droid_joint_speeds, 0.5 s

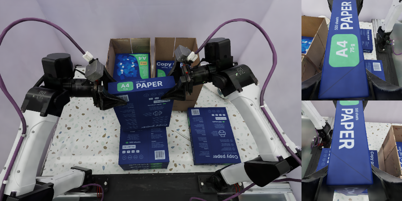R joints 22 86 102 -48 -72 -31, 243 -31 405, -12 98 -17, 99 12 -1, 48. L joints -12 71 88 -46 69 26, 227 97 402, 11 -98 -17, -99 -11 2, 48. Camera -80 -1 851, 54 1 -84, 0 -100 -2

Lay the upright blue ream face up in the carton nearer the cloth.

[-0.05, 0.02, 0.34, -0.38, 0.05, -0.08, 0.93, -0.16, 0.19, 0.43, -0.25, -0.10, 0.02, 0.92]
